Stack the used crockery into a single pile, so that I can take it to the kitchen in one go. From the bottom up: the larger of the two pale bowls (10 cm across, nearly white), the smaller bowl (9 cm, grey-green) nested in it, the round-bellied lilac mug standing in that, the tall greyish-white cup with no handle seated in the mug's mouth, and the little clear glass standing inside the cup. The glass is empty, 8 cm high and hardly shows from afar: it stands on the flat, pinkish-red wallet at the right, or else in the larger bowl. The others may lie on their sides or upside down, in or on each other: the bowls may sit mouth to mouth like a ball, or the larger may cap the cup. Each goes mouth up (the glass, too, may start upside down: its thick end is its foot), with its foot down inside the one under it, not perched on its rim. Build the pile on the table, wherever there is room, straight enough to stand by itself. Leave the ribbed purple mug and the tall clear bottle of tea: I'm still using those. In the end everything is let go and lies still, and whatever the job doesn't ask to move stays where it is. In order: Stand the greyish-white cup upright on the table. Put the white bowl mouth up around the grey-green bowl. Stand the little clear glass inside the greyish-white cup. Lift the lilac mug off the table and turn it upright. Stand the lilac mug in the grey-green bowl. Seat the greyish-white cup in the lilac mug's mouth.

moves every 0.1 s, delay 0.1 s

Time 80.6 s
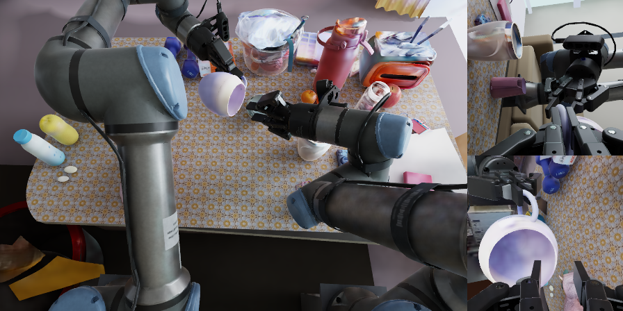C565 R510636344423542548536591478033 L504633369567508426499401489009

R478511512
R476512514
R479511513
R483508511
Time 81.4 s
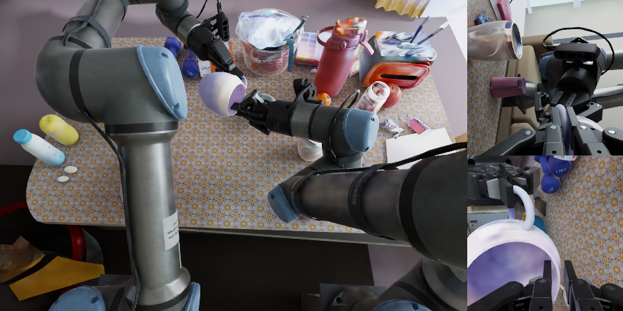C565 R500641350423543548536591478012 L504633369567508426499401489009

R501500500500500500490
R501500500500500500493
R501500500500500500493 L500500500500500500521
R500500500500500500493 L499500500500500500521
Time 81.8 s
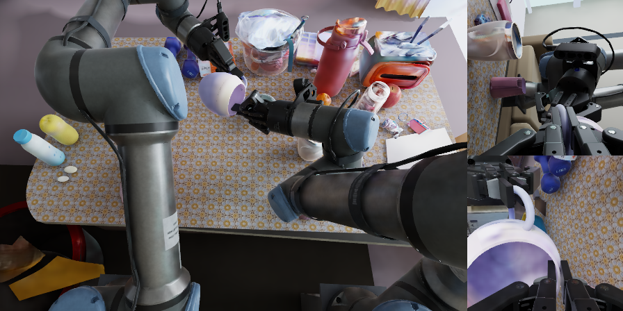C565 R500641350423543548536591478007 L504633369567508426499401489009

L499500501500500500521
L499500501500500500509
R506499497499500499494 L494499507
R512498494 L488499513
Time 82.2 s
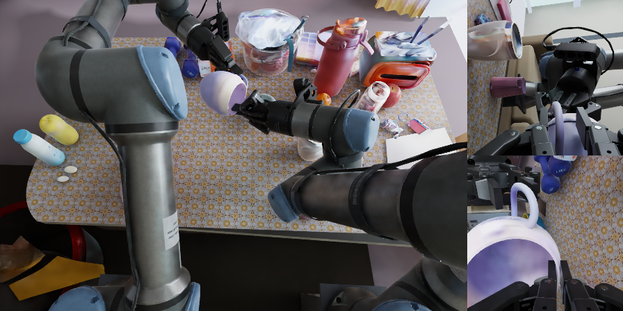C565 R500641350423543548536590478006 L504633369567508426499401489029

R517501499492500489494 L474497524502499501500
R518506506487500479494 L463496530503499501500
R520506514481500470494 L449493516512499511511
R522507516480500469494 L443493499521499521511
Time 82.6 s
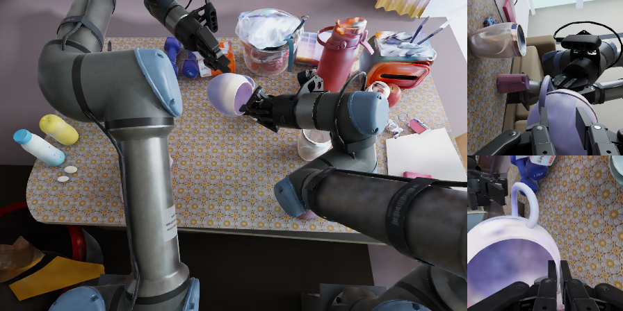C565 R507643351435565540555576466006 L491632378567513427502401484030

R522506517479500467494 L438490483528498528520
R523507517479500467494 L438489482529497528510
R522507516479499467494 L437489480529497528519
R522508516479500467494 L437489480529497528510
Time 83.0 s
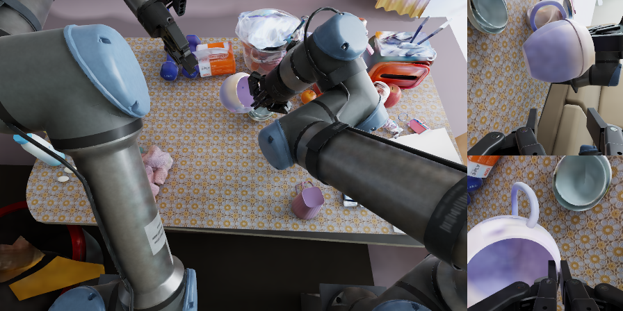C565 R514645357465591522577541451006 L471630372558555439532416456050

R521508514479499467494 L436488480529498528519
R520509514480500468494 L436489480529498528510
R515508511483500473494 L438488481528498527518
R511508509486500477494 L439488482527497526510
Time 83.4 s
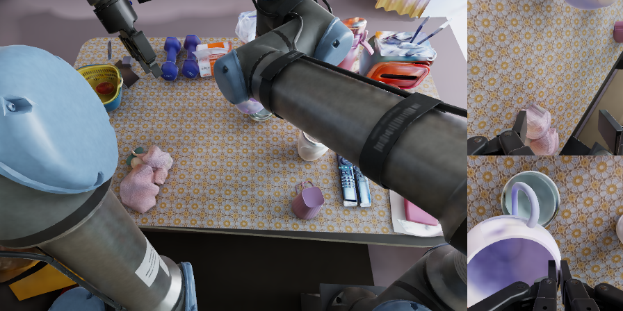C565 R523649363510599494584489447006 L445626364528591471560459431071

R506507504490500485494 L448489485523498522515
R503507502493500490494 L456491487520498519506
R500505499497500496494 L471493491514499513507
R499502500 L479495493510499509500
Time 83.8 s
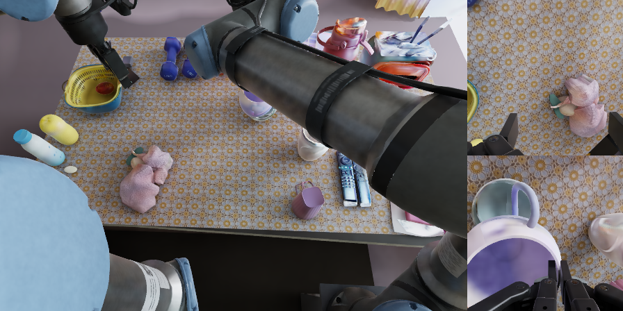C565 R524651364524596485581472449006 L430623359506600494568491427086

L491497498504500504500
L496498499
hold
hold
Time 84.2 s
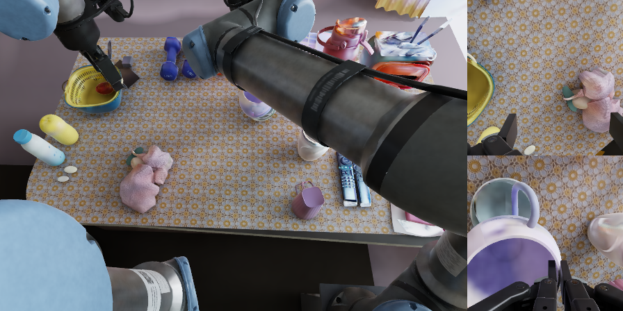C565 R524651364525596485581471449006 L426622358501600500568499427087

hold
R503502505499500499494
R506504511
R513508522498500499494
R517510529497500499494
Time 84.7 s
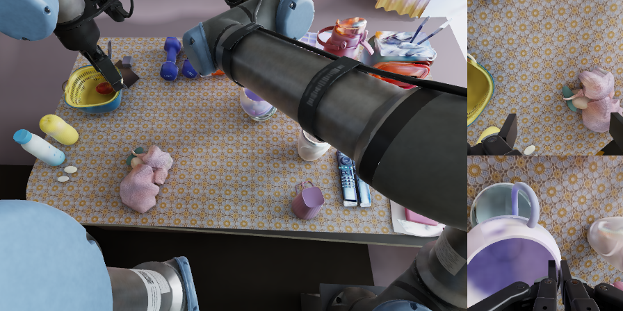C565 R525652366526595484581470450006 L426622358501600500568499427087

R514517524497500499494
R508522514
R503521504
R501517502
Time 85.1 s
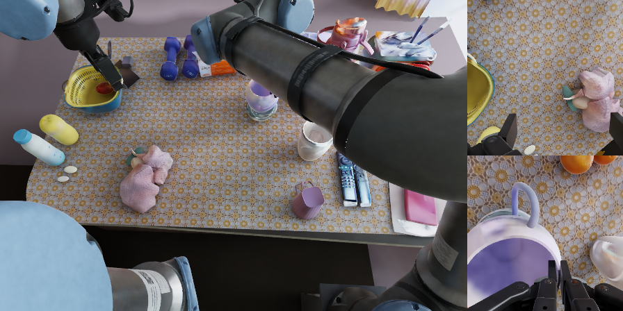C565 R530658373527595481581467451006 L426622358501600500568499427087

R500509501500500500515
R500504501500500500515
R500500501500500500515
hold
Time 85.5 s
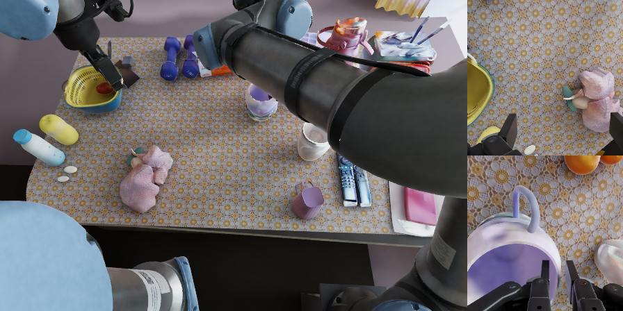C565 R530661374527595481581467451021 L426622358501600500568499427087

R498492502
R496484503
R498471500501500501500
R501463496
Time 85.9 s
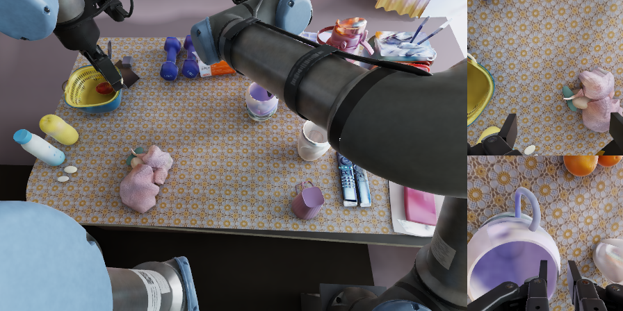C565 R529658375527594481581467451021 L426622358501600500568499427087

R521469476503499504505
R539482459504497506505
R553492446505497507508
R552491447505497507500
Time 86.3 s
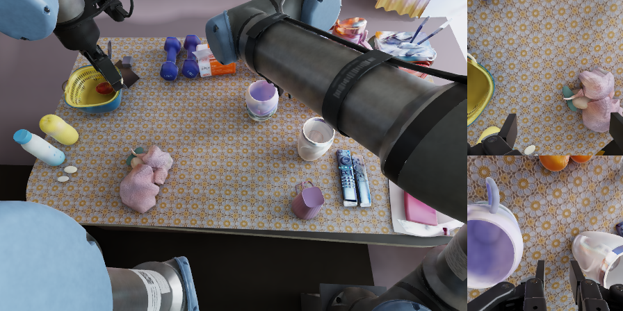C565 R541648362522597485584474452026 L426622358501600500568499427087

R551493449505497507507
R550494450505497507500
R541496459504497505506
R534498466503498504500
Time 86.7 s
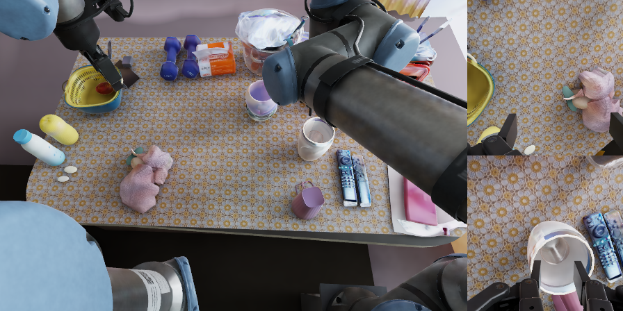C565 R557646346515598491587482454033 L426622358501600500568499427087

R519503481503498503500
R511507489502499503500
R502506498
R501502499
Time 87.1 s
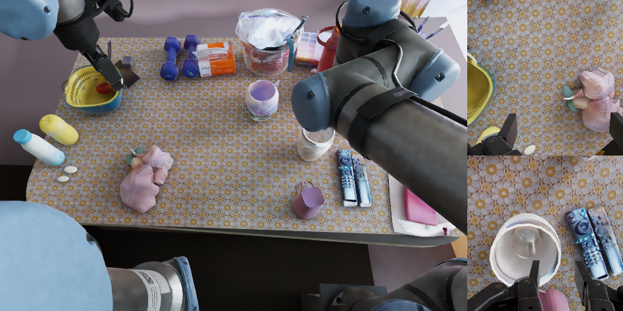C565 R564648339512599494588487455035 L426622358501600500568499427087

hold
hold
R502507500
R504515499502501501500
R505526498
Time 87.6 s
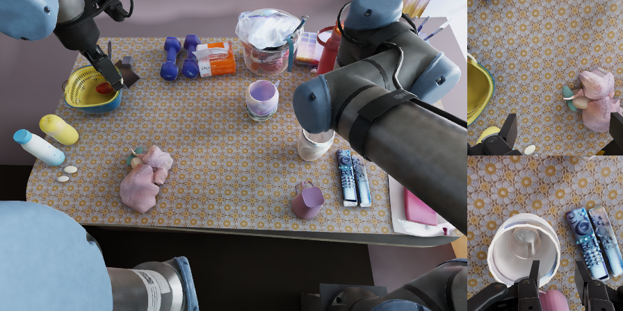C565 R565649339511599494588487455035 L426622358501600500568499427087

R504530498
R503526499
R502521499
R501511499500500500475
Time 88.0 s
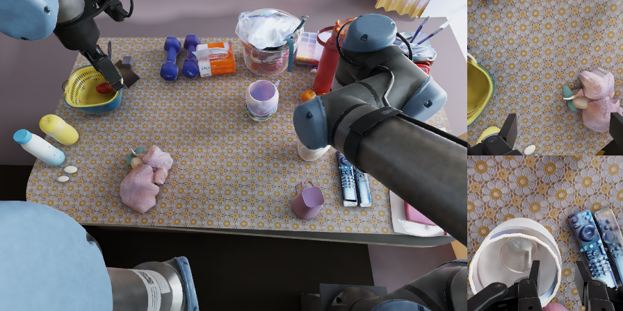C565 R566658339511599495588488454035 L426622358501600500568499427087

R500505499500500500475
R500500500500500500468
R500500500500500500485
R500499500500500500489
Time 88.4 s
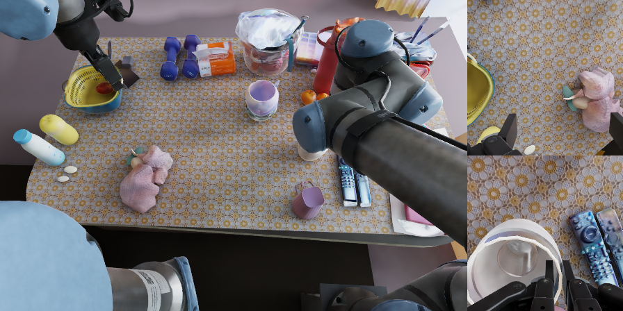C565 R566660339511599495588488454008 L426622358501600500568499427087

R500499500500500500493
R500491500500500500493
R500483500500500500493
R500462500
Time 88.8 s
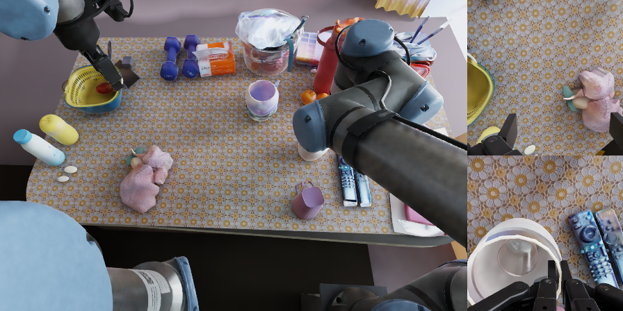C565 R566659338511599495588488454006 L426622358501600500568499427087

R500448500
R500432501
R499428501
R491436507
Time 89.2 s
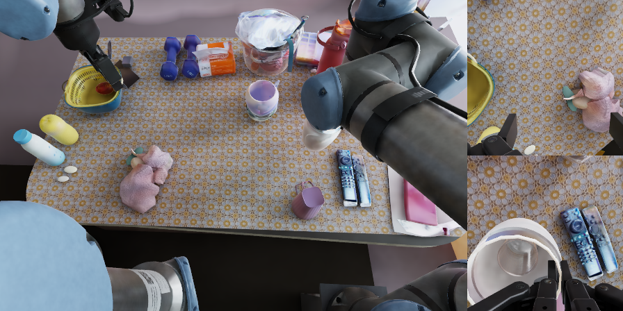C565 R566640338511599495588488454006 L426622358501600500568499427087

R482447513
R469466523
R461476529
R451490536
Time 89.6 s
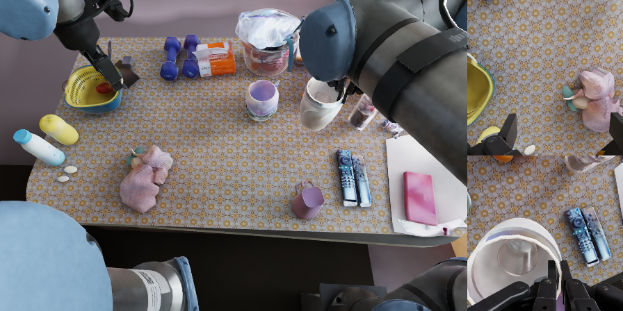C565 R557621346511599495588488454006 L426622358501600500568499427087

R446495540
R444501542
R445503541
R453504534
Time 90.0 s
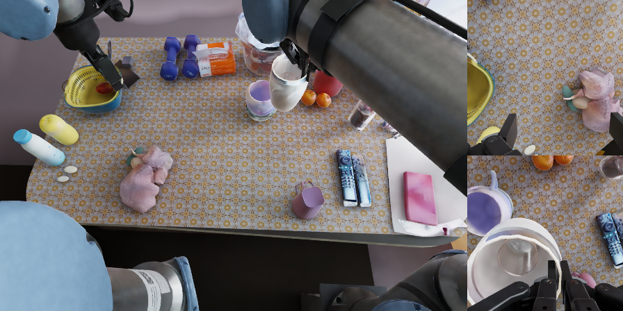C565 R537620360511599495588489454006 L426622358501600500568499427087

R461505528
R478507517
R487509510
R496506503
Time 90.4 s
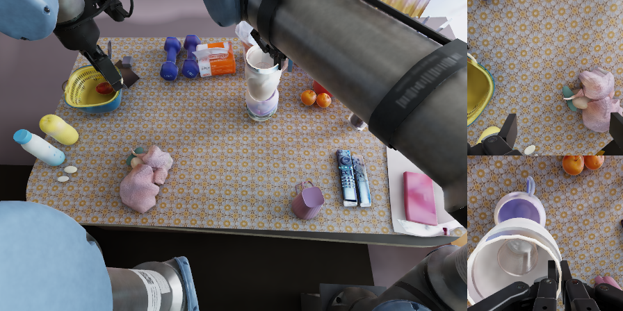C565 R527622367511599495588488454006 L426622358501600500568499427087

R497503501
hold
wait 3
R502503506
R505505511
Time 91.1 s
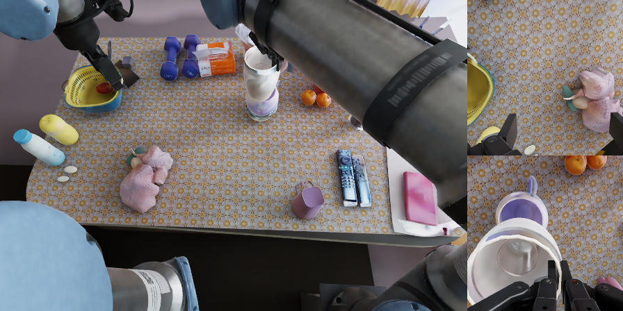C565 R526624368511599495588488454006 L426622358501600500568499427087

R508512518499500500493
R509517521
R506524516
R503527508
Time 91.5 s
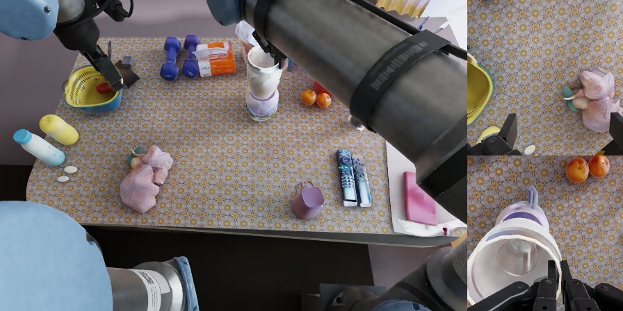C565 R529628374511599494588488454006 L426622358501600500568499427087

R500524501
R501519500
R501509500500500500515
R501504500500500500515
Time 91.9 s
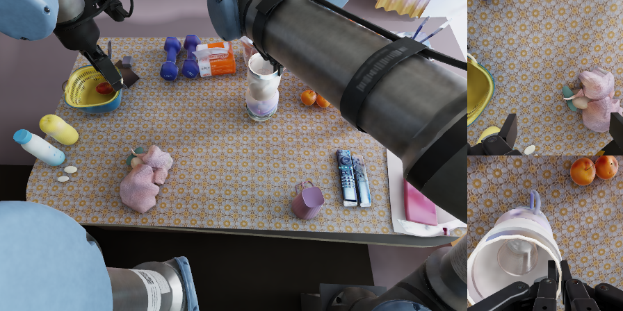C565 R529636375510599494588488454006 L426622358501600500568499427087

R500500501500500500515
hold
R500493501
R499485501
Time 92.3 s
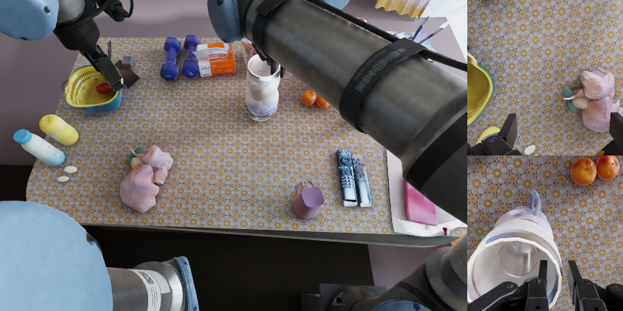C565 R529636375510599495588488454021 L426622358501600500568499427087

R500468498500500500506
R502456495500500501506
R514452481502500504538
R525458468503500507533
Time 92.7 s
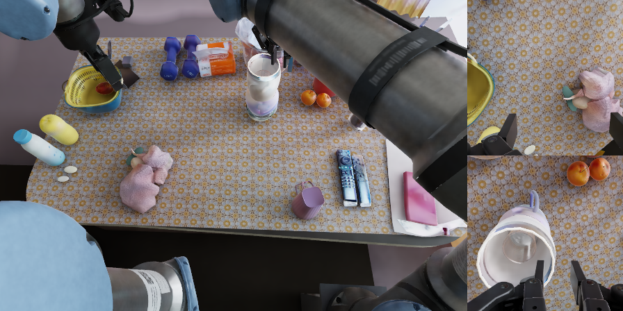C565 R529625374510599495588489454028 L426622358501600500568499427087

R530468463504500507540
R524473470504500506537
R516483480502500504531
R511487486501500503517
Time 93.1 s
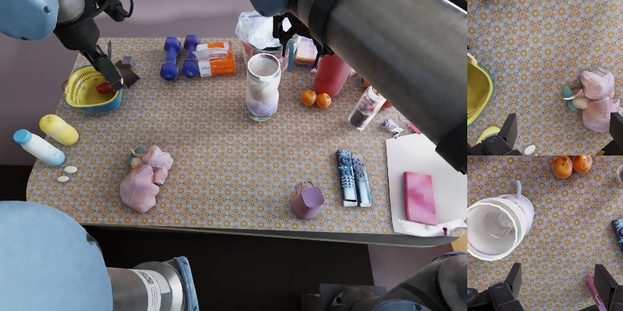C565 R539613363502600499589498454075 L426622358501600500568499427087

R505495494501500501506
R503497496
hold
hold
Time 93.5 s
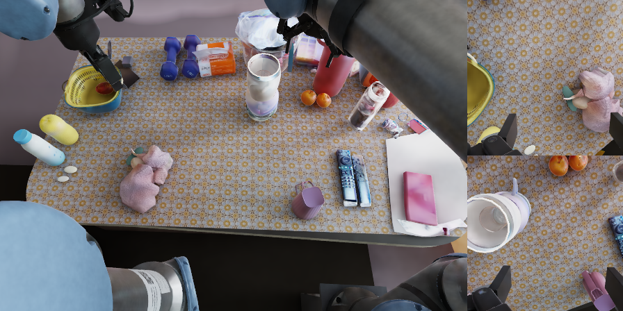C565 R541611360500600500589500454087 L426622358501600500568499427087

hold
hold
hold
hold
